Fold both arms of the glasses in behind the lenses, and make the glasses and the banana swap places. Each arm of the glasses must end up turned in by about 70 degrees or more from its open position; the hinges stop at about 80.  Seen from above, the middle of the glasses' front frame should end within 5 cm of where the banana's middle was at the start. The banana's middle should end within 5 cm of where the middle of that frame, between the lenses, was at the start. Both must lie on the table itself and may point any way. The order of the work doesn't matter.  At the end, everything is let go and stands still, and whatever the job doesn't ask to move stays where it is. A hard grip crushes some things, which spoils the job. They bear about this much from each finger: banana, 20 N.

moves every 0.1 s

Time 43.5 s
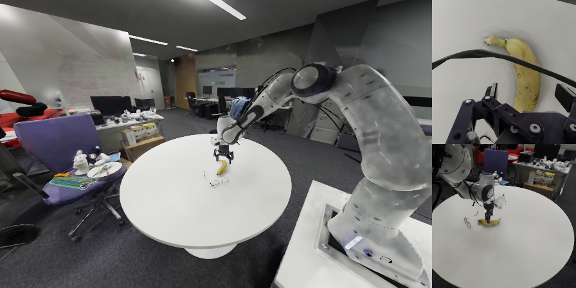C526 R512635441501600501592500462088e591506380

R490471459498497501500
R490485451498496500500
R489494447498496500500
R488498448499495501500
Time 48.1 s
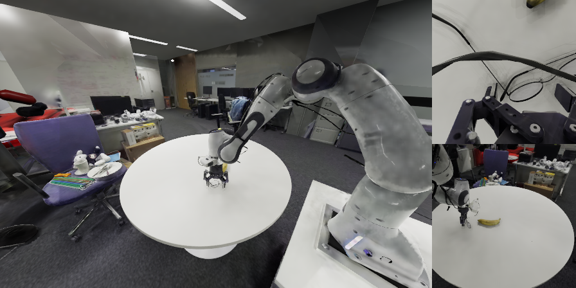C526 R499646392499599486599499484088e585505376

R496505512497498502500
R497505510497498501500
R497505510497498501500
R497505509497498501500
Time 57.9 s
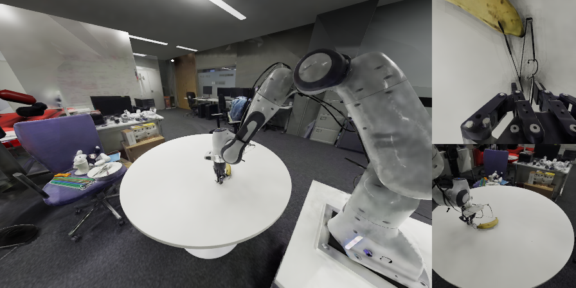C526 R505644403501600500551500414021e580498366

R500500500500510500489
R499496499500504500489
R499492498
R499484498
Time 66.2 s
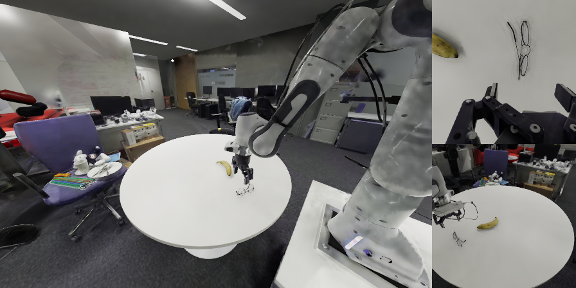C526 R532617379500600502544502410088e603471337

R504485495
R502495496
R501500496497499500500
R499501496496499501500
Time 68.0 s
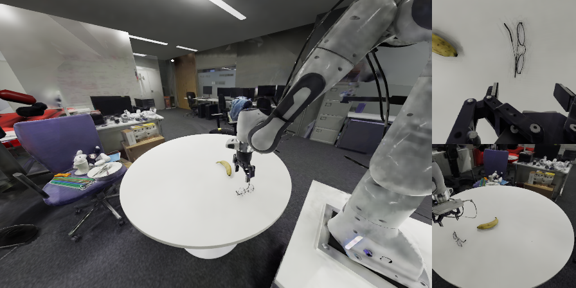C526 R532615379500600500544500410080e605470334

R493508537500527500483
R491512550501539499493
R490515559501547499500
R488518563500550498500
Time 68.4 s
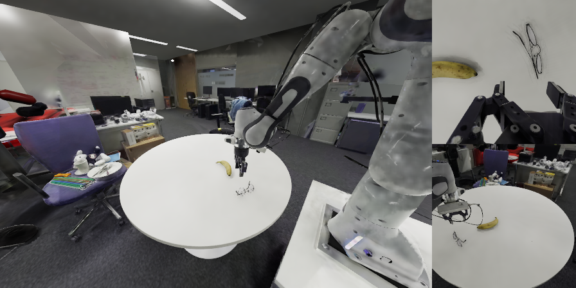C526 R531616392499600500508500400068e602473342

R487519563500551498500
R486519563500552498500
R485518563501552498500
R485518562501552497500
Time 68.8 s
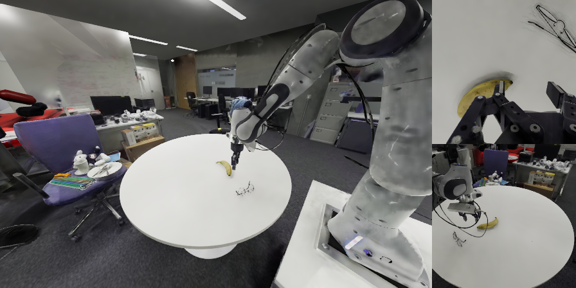C526 R528620411498600499457498410068e597479353

R485518561501552497500
R485518561501553497500
R485518561501553498500
R484518560501553498500
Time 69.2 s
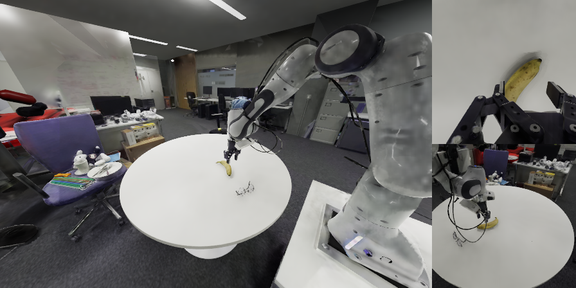C526 R525624429499600500418499443068e592487362

R486516550500544498500
R487514540500535498500
R490510525500522498500
R492507513501513498500
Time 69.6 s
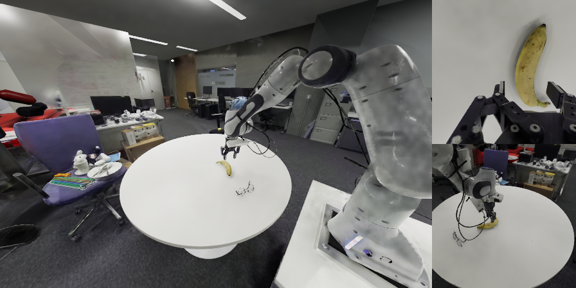C526 R523627440499600499404498472068e587494367

R495504505501508498500
R497503501501505498500
R499502500501504498500
R500502500501503498500
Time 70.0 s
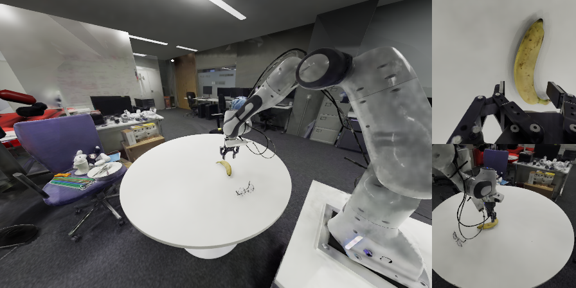C526 R522627441499600500403499476068e586495368

R500502500501502498500
hold
hold
hold
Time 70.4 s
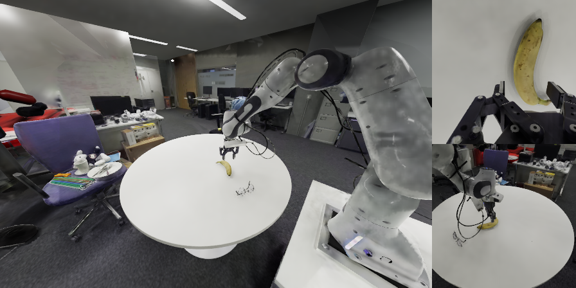C526 R521628441500600500403500477068e585495367

R502500501
hold
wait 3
R499511497
R498522494
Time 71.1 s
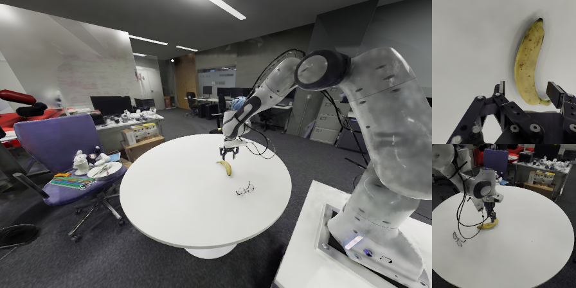C526 R522629441501600500403501477068e584496367

R498535494
R497541496
R496536500
R495530503
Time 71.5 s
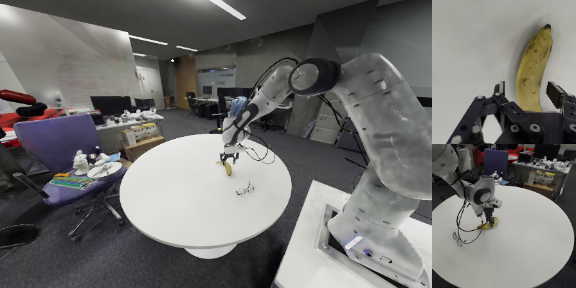C526 R523639438502600498403502477068e582500370

R495524505502500502500
R494516506503500502500
R494509506503500502480
R495504506503500502480
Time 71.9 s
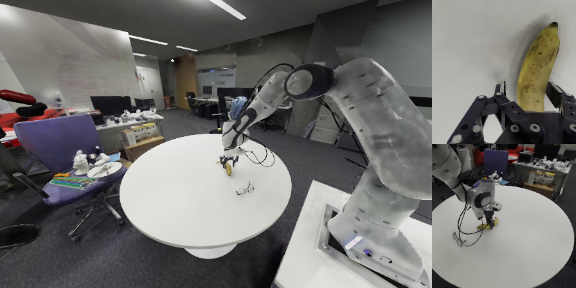C526 R522644438502600498403502477060e581503371

R495502505503500502483
R496501505502500502493
R497502504502500502500
R497502503
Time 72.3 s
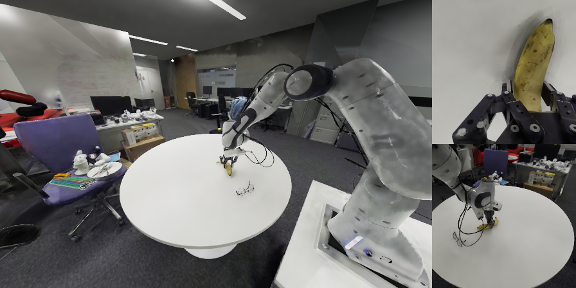C526 R522644439501600499403501477048e580504372

R498502502
hold
hold
hold
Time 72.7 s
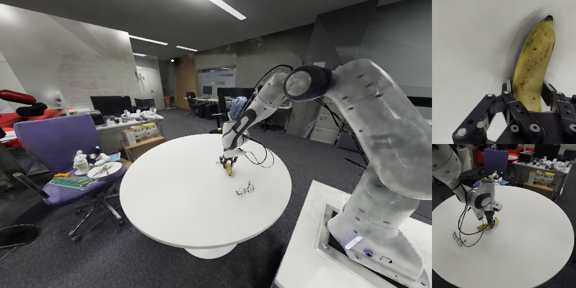C526 R521644440501600500403501477048e580504372

hold
R501499499500500500490
R501499499500500500490
R501499499500500500492
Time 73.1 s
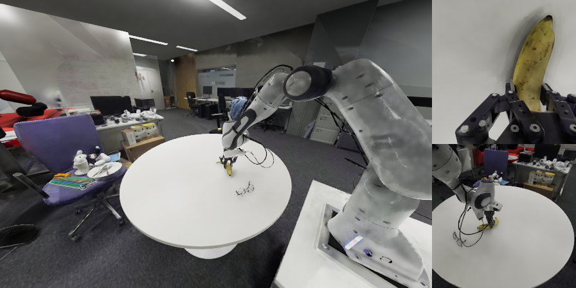C526 R521644440501600500403501477038e580504372

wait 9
R501495499
R501491499
R501483499
R500475499
R500477498
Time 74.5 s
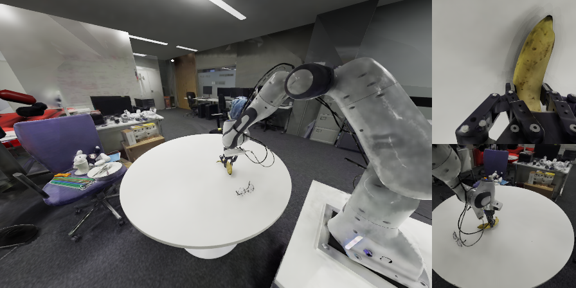C526 R521642440500600501403500477038e581503371

R500481497
R501488495
R502493495
R502495495
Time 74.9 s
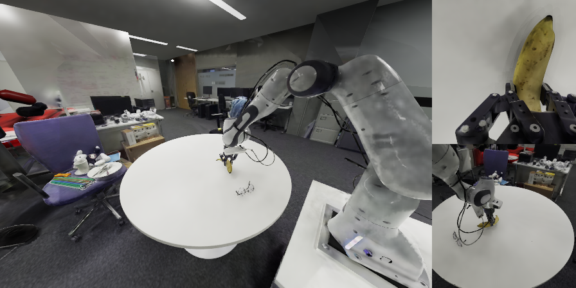C526 R521639440499600502403500477038e582501370

R501495495
R500494496
R500495498
R500496499
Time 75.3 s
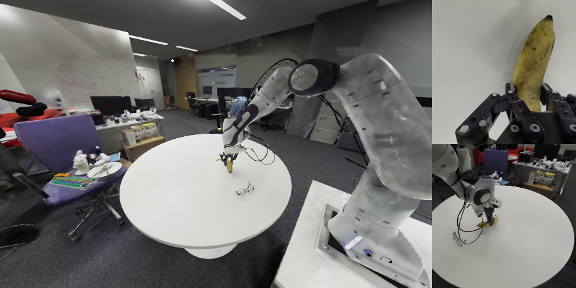C526 R521638439501600500403501477038e582500370

hold
hold
hold
R499502500
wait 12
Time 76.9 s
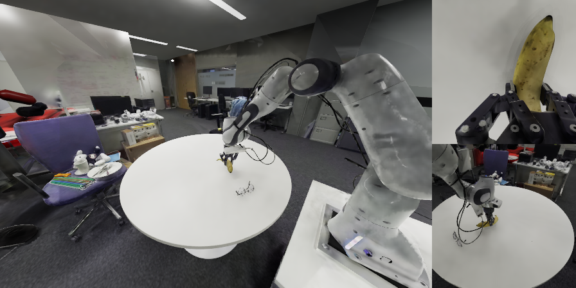C526 R522638439501600500403501476038e582500370

hold
R499500502
R499500502
R491500505
R483500509
R475501512
R473502512
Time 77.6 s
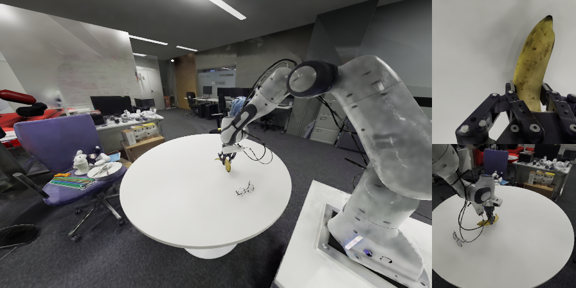C526 R517637441500600501403500476038e581502370

R475503512
R483504509
R490508507
R495511505
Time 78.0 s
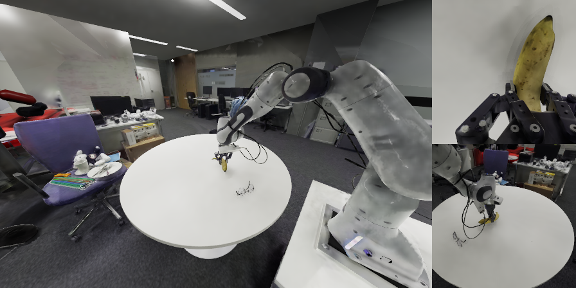C526 R512638443500600501403500476038e578506371

R497512503
R497511502
R498508502
R498507502
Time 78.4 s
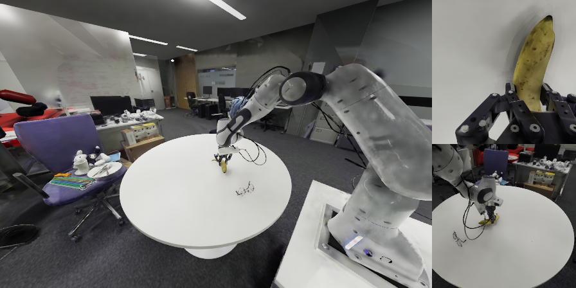C526 R512642443500600500403500476038e577508373

R498508502
R498508502
R499506502
R499504502
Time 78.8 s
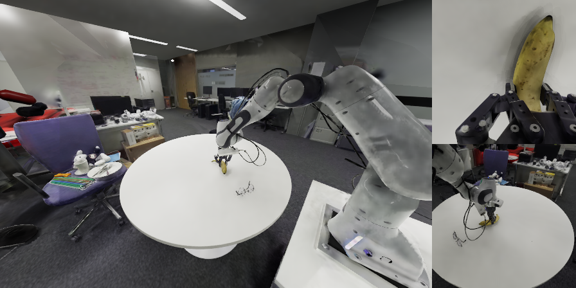C526 R512644443501600500403501476038e577510373

R498502502500501500529
R498500502500501500529
R498500502500501500526
R499501501500500500517
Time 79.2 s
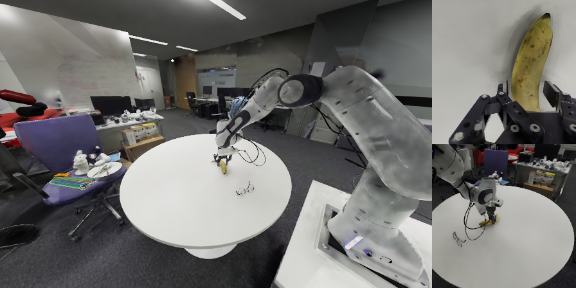C526 R511643444500600500403500476063e577510373

R501502500500500500507
R501502499
R501502499
hold
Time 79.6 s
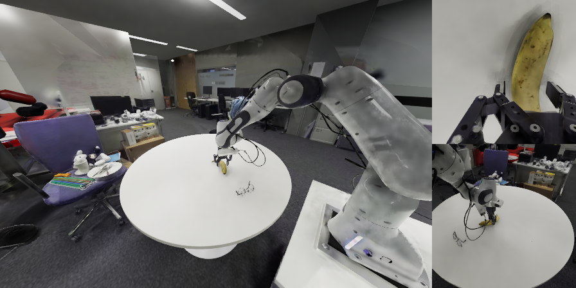C526 R511644444500600500403500476066e577510373

hold
hold
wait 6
R500488500500500500522
R500477500500500500522
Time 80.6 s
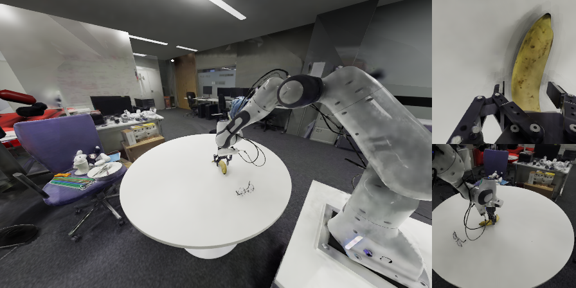C526 R511644444500600500403500477073e577510373

R500460500500500500519
R502446499499500500510
R505434496
R507429493
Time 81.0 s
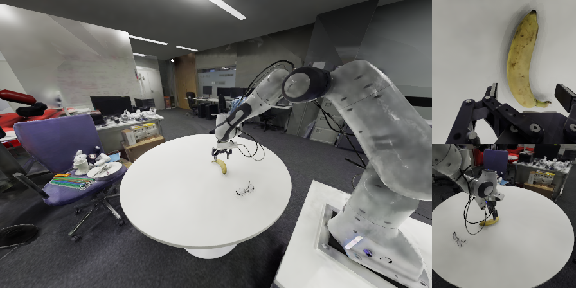C526 R509630446499600502403499477088e579504371

R509438491
R510449490
R511470489498499498500
R510486489498499498500
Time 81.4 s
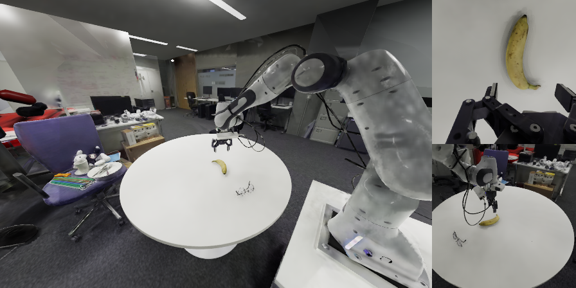C526 R509616446499600502403499478088e582497367

R510496489498499498500
R509499490498499498500
R508498492
R507497493
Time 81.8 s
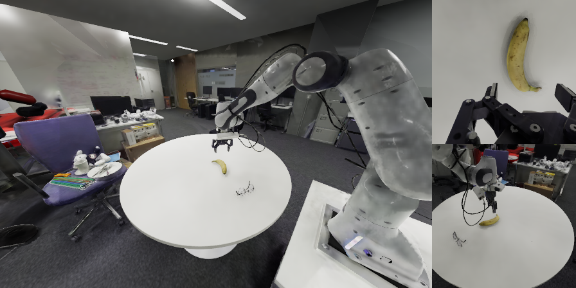C526 R510616445499600501403500477088e582497366

R507496494
R505495495
R504496497
R502498499
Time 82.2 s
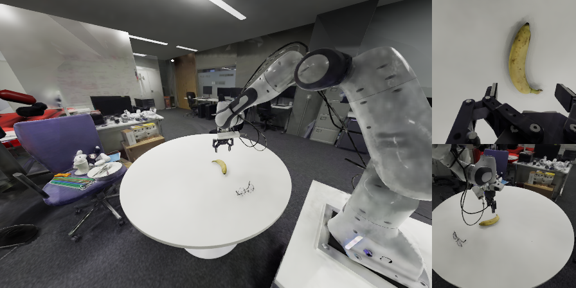C526 R511615444500600500403500477088e583495366

hold
hold
R500502501
R499501502
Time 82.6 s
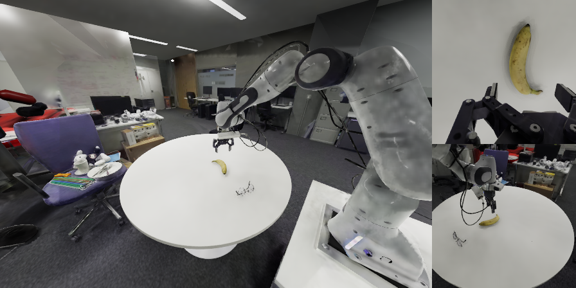C526 R512615443500600500403500477088e583495365

R499501502
R499501502
R499501502
R499501502
R499501502
R499501502
R499501502
R498501502
R498501501
R498501501
R498501501
R499501502
R499501502
R499501502
R499501502
hold
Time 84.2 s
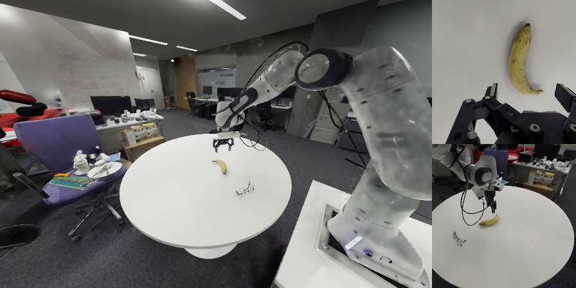C526 R511615444500600500403500477088e583495366

hold
hold
hold
hold
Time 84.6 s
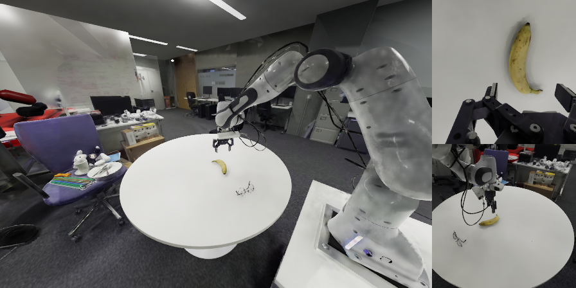C526 R511615444500600500403500477088e583495366

hold
hold
hold
hold
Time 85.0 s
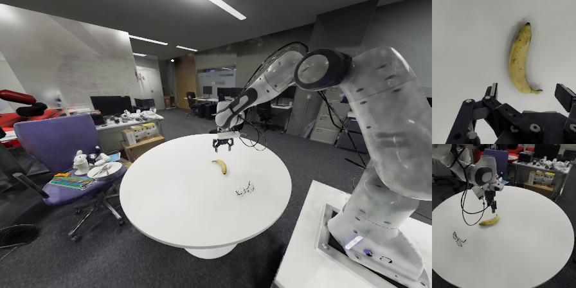C526 R511615444500600500403500477088e583495366

hold
hold
hold
hold
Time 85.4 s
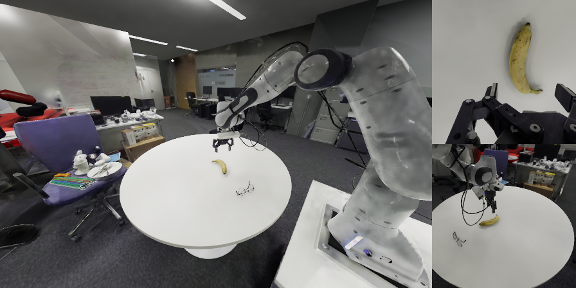C526 R511615444500600500403500477088e583495366

done
